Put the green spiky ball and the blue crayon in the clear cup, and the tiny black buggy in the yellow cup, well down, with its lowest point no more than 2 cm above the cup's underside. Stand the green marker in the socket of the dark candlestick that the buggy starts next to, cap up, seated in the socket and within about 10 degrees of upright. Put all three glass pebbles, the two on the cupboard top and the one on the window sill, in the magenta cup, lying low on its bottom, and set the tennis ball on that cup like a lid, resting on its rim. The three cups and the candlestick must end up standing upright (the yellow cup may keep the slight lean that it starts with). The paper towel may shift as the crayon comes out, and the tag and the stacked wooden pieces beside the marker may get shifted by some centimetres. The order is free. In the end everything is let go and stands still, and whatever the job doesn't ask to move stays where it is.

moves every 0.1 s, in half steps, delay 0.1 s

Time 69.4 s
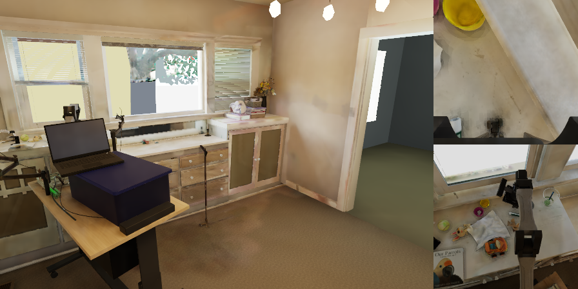C516 R148640887456588517491477597046

R492552486489500498500
R493540484489500498500
R495526490494500499500
R496510495
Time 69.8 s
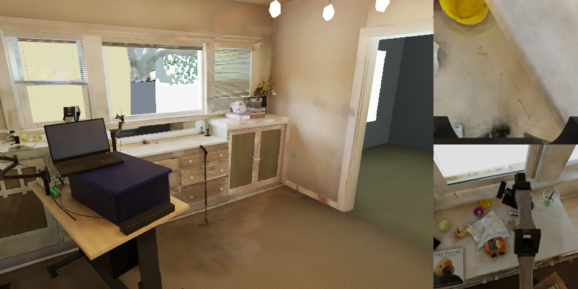C516 R147646886457589513492482598046

hold
R501494503
R501494503
R502494501
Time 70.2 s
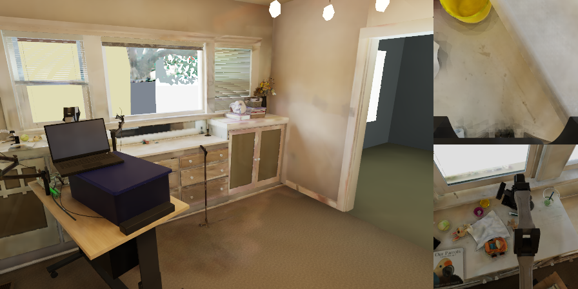C516 R147648885458590512492483598046

R502492501
R502494501
R502502501
R502512501
R502510501500500500494
R502512501500498500495
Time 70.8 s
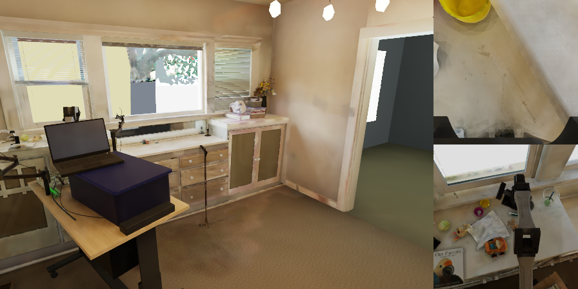C516 R147648885457590513492483598045

R502510501
R501510498
R501510494
R501510494
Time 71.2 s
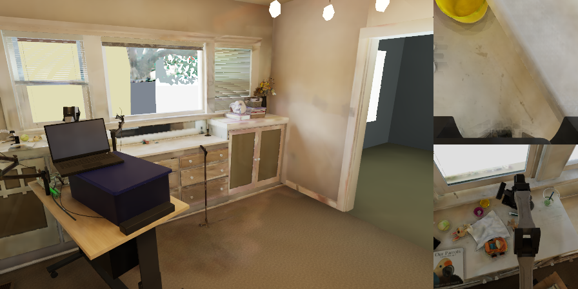C516 R147648886457589514493481598041

R501510494
R503510495497498498495
R501510494497498498495
R502510497
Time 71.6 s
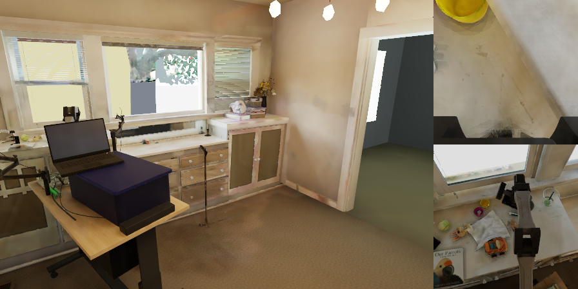C516 R147648886457589514493481598036

R501508498
R501508498
R501508498
R501508498
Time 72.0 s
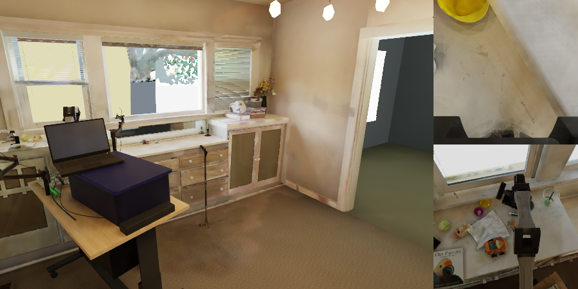C516 R147648886457589513492482598035

R501508498
R501508498
R501508498
R501508498
R501506498
R501508498497500501478
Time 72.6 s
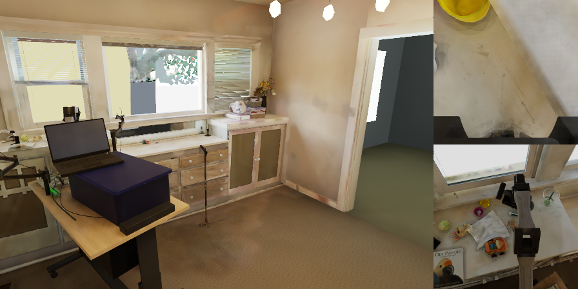C516 R147648886457590513492482598035

R501506498497500501478
R500504507502500501489
R501504510504500500491
R501504510504500500491
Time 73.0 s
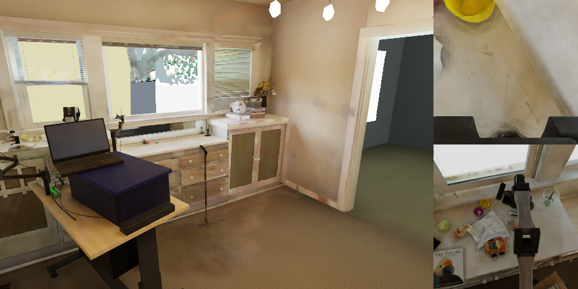C516 R147648884457590511491484598023

R502504508504500500491
R502504508
R502504508
R502504508
R502504508
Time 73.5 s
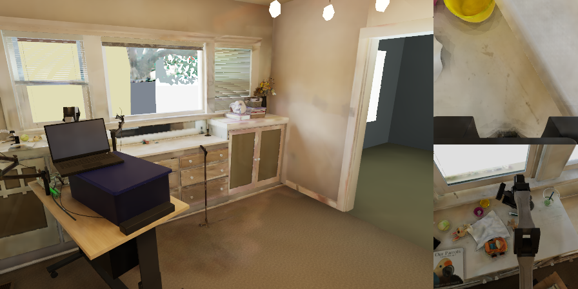C516 R147648884457590511491484598023

R502504508
R502504508
R502504508
R502504508
R495492504
R490480501
R480456497
R473432495508502503490
R456402491507516511490
R447374486505530522490
R432364477506558539490
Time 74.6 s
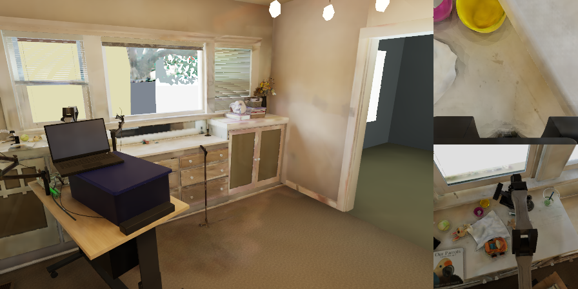C516 R143645881458591508492488599023

R422368459506580555490
R418352431505592564490
R414340419505598571490
R416352420511600570490
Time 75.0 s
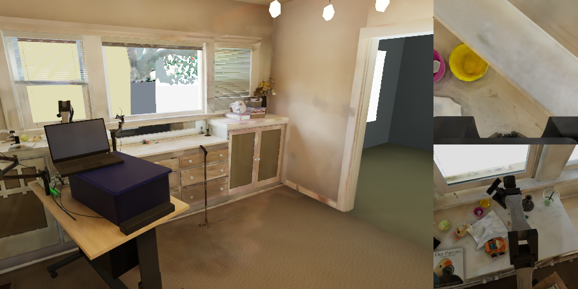C516 R131637877446579530529484594023

R426380419511600566490
R440418425510588553490
R454444438509576543490
R478454463507556530490
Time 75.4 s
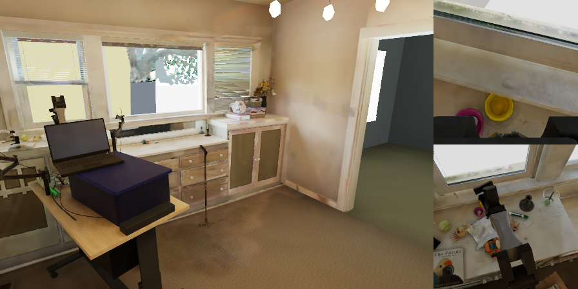C516 R114628864445560558567491574023

R498452485508540521490
R508434503512528519490
R511424509514520518490
R511426509514514516490
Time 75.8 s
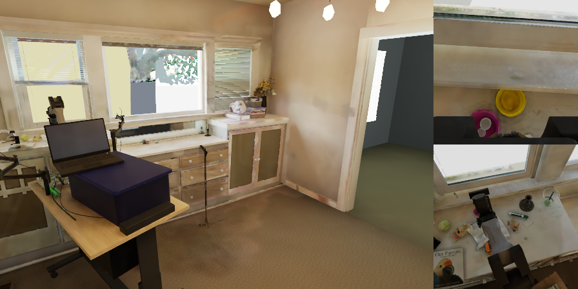C516 R111632860453559566578494562023

R509426505512508515490
R504422505512506515490
R504422505512506515490
R502426504512504515490
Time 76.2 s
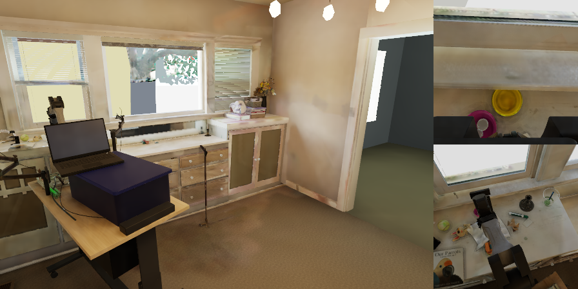C516 R112631860455558568580494559023

R502438504510502511490
R503460502506502506490
R503486499
hold
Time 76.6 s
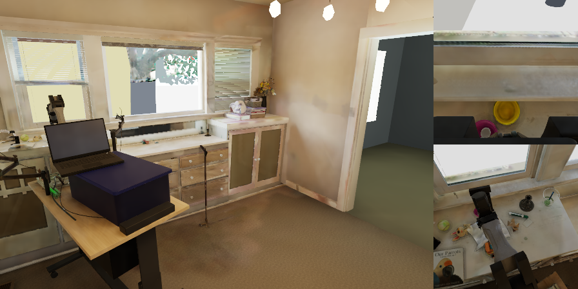C516 R112622860452551571582496558023

R500506500
R500506500
R500506500
R500504500
R500504500
R500504500
hold
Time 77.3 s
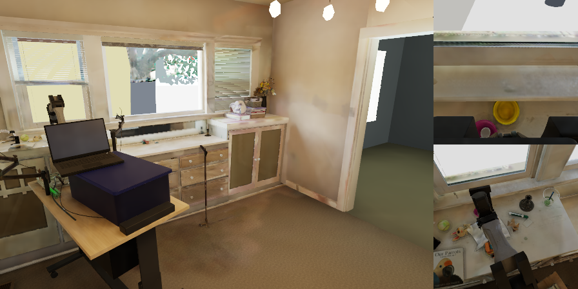C516 R112622860453552571582496558023

hold
R497504505507502504490
R496504510514506508490
R493510519532514517490
R491516523546522521490
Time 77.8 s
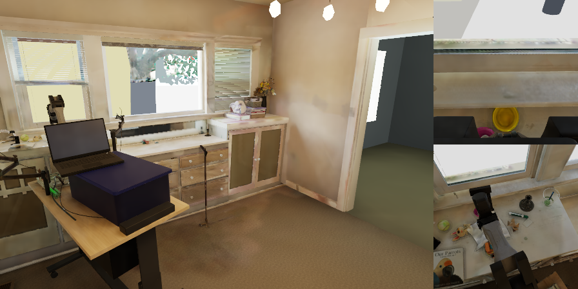C516 R111620863451543576583496555023

R488528519548526521490
R489552517544528513490
R496586518526524500490
R500596523515520491490
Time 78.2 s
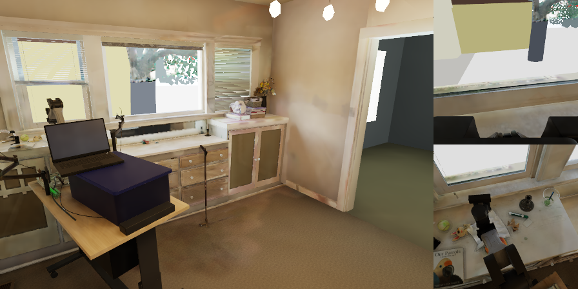C516 R107615868456504590590498544023

R498582522506512487490
R492560521502508489490
R484534518503502495490
R481516519
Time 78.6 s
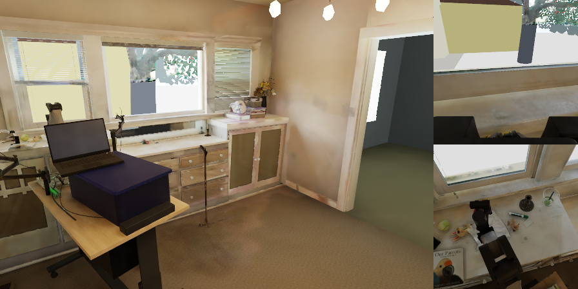C516 R108628871463504593592492537023

R483516516
R483524516
R484528514
R487528513
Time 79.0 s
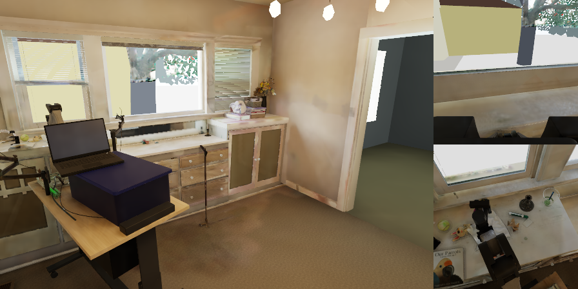C516 R106630872463502593593493537023

R488520511
R489514510
R490508508
R493508507
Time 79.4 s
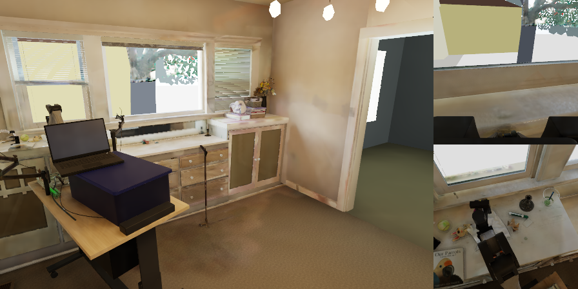C516 R106632873463503593593493537023

R493508507
R491510506
R492510505
R496508502
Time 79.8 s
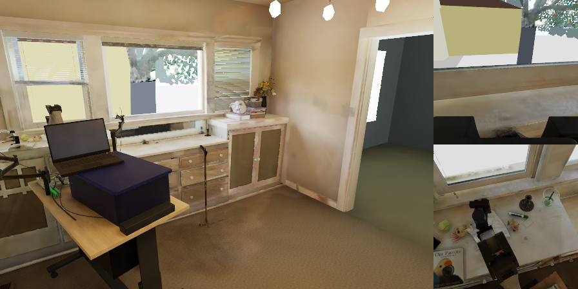C516 R105632874463502593593492537023

hold
hold
hold
hold
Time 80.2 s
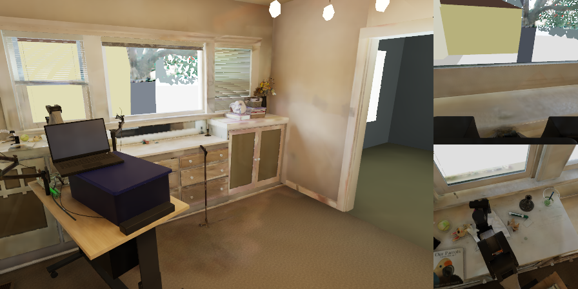C516 R105633874463502593593491537023

hold
hold
R500500500500500500514
R500500500500500500511
R500500500500500500508
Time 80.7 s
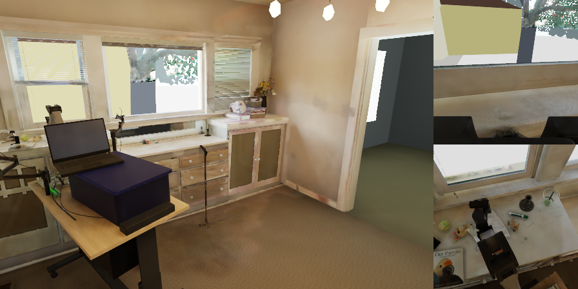C516 R105633874463502593593491537031

hold
hold
hold
hold
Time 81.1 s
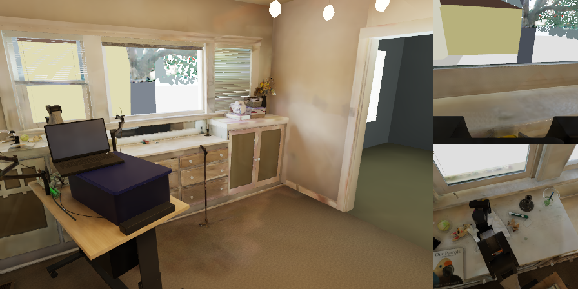C516 R105633874463502593593491537032

hold
R503490495
R507478488
R515454476
R522428464
R544410459482520498500
R556396462469540500500
R567408476458562507500
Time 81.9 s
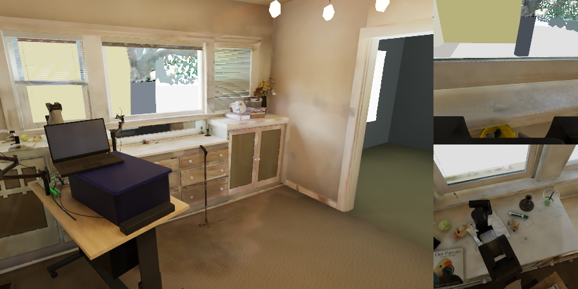C516 R110631870468516593593486535032

R568420497456578518500
R569436510456588529500
R567446518460594539500
R560472528462596550500
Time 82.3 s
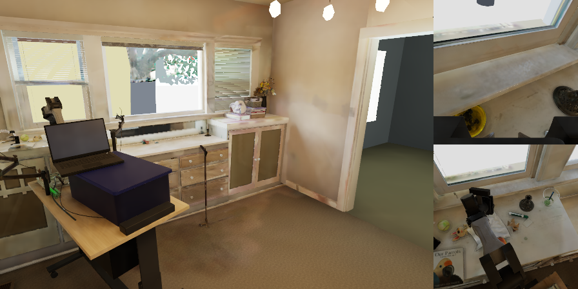C516 R121625865504551586598482506032

R560506532460598553500
R555526529465596563500
R539528529473594575500
R532522520476588584500
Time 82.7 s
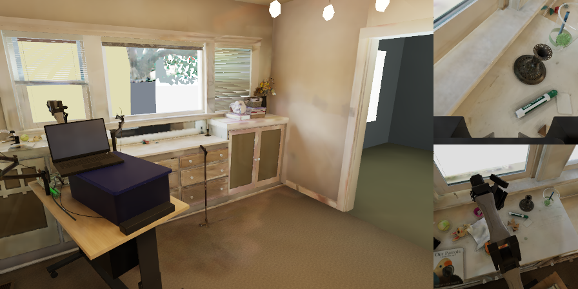C516 R136624868533574559592491461032

R529518518479586591500
R535520508471582588505
R541518495461578586505
R542500493462574585500
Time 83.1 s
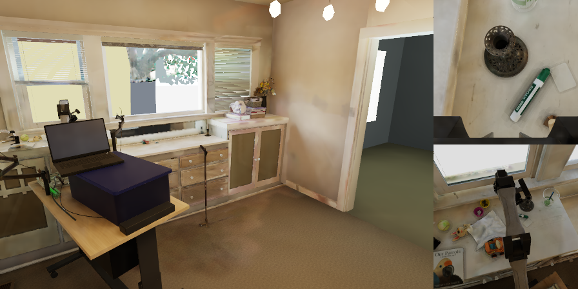C516 R147631873522591534564513424035

R541494490462572580500
R536490492475560571500
R531486496490552562500
R518476490496534545500
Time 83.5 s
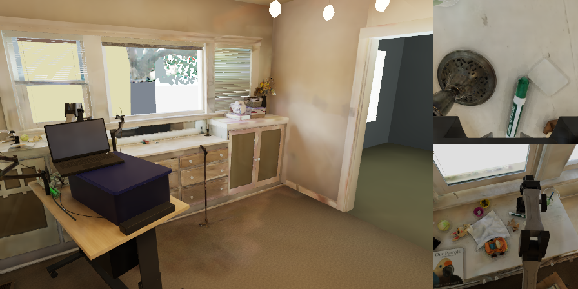C516 R159640875498599513526514404036

R509468485497520528500
R496462488501508517500
R490458489503504511500
R492456490505504508500
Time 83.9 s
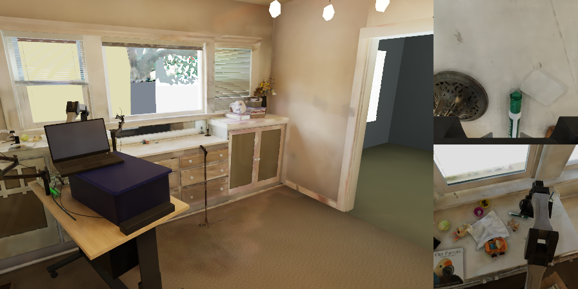C516 R162642874486598511514513402036

R495456492506504506500
R496458491504504505500
R496458491504504505500
R497464493504504505500
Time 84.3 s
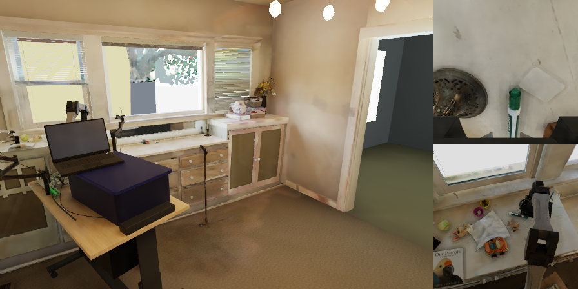C516 R162641874485598512513514402036

R499476494
R499492497
R499506497
R501510498
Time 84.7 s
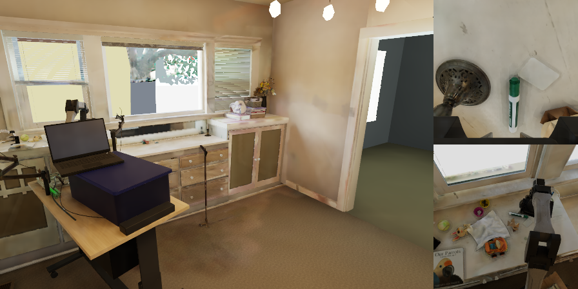C516 R161636874483597515512517402036

R501508498
R500506500
R500506500
R500506500
R500506500
R500506500
R502506501
R502506501
R500506500
R500504500
R500504500
R500504500
R500504500
R500504500
R502520497489498498500
R503536495482496498500
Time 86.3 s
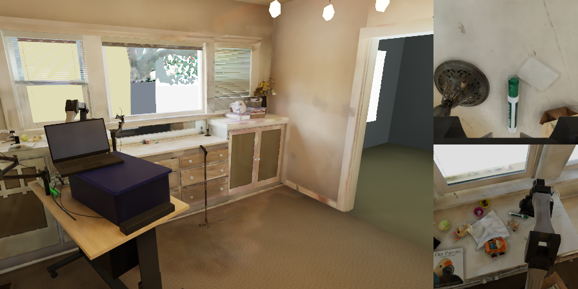C516 R162636873483598513512515402036

R501558498480496497500
R500570500479494499500
R500558500487496499500
R499542506496496502500
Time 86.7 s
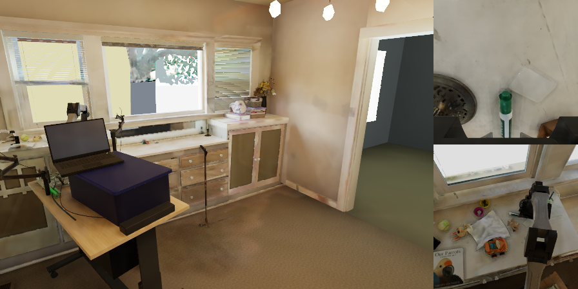C516 R162646871485599501513503401036

R500518504
R500508504
R502508497
R502506497
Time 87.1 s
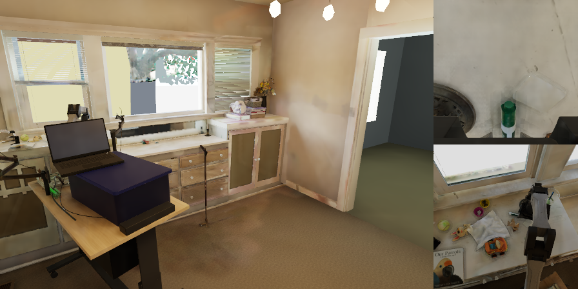C516 R161648872485599500513503401036

R502506497
R504508498
R504506498
R504508498
R504506498
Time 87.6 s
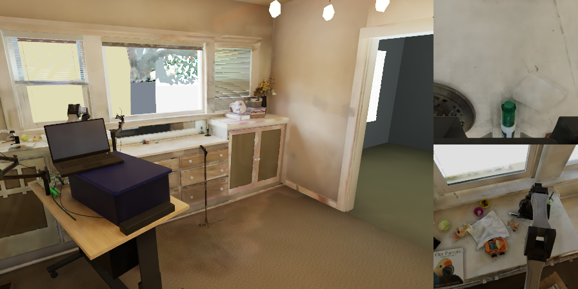C516 R161648872484599500514503401036

R501506498
hold
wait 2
R500508500
R500510500
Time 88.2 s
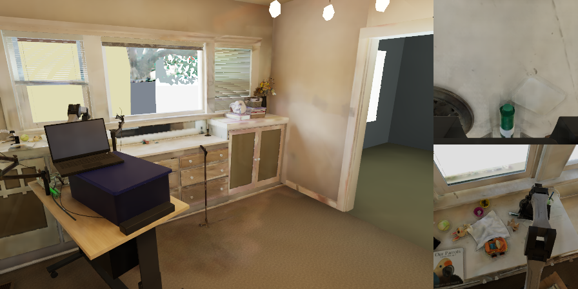C516 R162649872484599500514502401036

R499508497498500499470
R499506497498500499470
R499504497498500499484
R500504496498500499493
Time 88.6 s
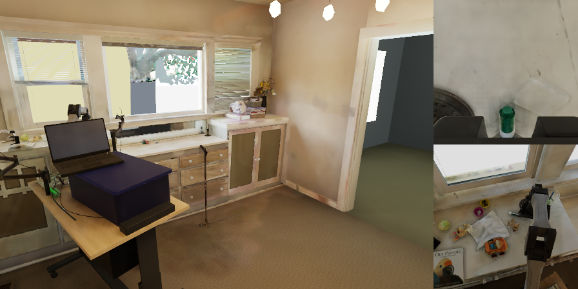C516 R162650872484599500514503401014

R500504496498500499493
R500504496498500499493
R500504496
R500504496
R500504496
R500504496
R500504496
R500504496
R500504496
R500504496
R499490497
R501476498
R501440503510500499490
R499404513524500503490
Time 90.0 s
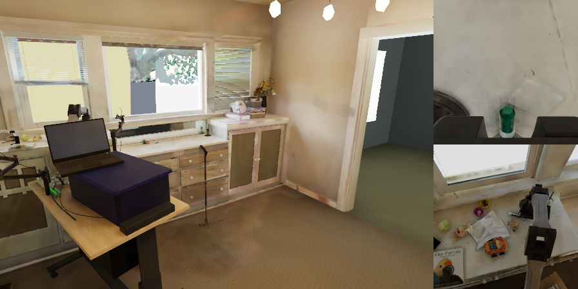C516 R162650871483599498514500401014

R500368519534490498490
R500326523545478492490
R505316534558456475490
R509320543569438458490
